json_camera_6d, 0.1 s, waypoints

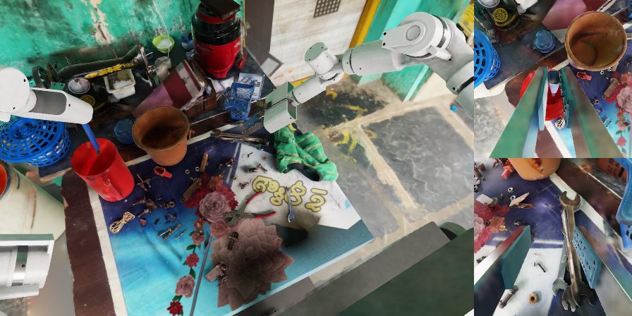R 35 -102 975, -71 40 58, 12 -74 66, 41. L -375 -95 704, 3 5 100, 99 11 -4, 11. Camera 893, 0 -51 -86
{"right": {"position": [0.035, -0.102, 0.975], "rotation": [-0.690, -0.540, -0.482, 0.121, -0.743, 0.659], "gripper": 0.041}, "left": {"position": [-0.375, -0.095, 0.704], "rotation": [0.115, -0.992, 0.043, 0.993, 0.113, -0.039], "gripper": 0.011}}

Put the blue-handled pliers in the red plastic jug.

{"right": {"position": [0.048, -0.117, 1.007], "rotation": [-0.733, -0.504, -0.458, 0.071, -0.725, 0.685], "gripper": 0.042}, "left": {"position": [-0.383, -0.099, 0.703], "rotation": [0.116, -0.992, 0.041, 0.993, 0.115, -0.027], "gripper": 0.000}}
